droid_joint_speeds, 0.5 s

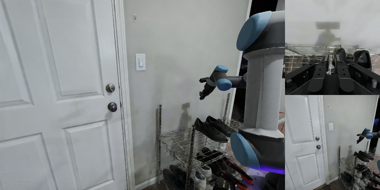R joints -229 -77 112 -152 -75 -35, 550 -338 224, 48 -16 -86, -20 -98 7, 15. Camera 45 625 524, 80 -54 -26, -57 -82 -3

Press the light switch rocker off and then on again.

[0.36, -0.17, 0.28, -0.82, 0.03, 0.52, 0.93]
